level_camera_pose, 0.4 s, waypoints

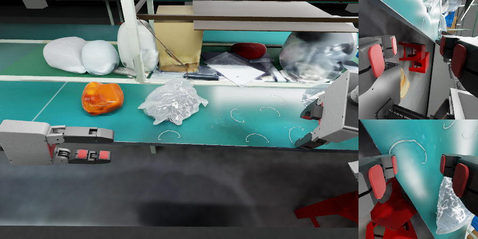R 503 525 443, 22 89 40, 35 -45 82, 106. L -259 523 358, 93 33 19, 33 -94 1, 106. Base. Head 0 46. Camera 570, 0 72 69, 100 0 0
R626631361522589540535455582106 L435631339593533519533406501106 B500500500 E500500

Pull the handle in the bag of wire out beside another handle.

R623631362525589538543454578106 B500500501
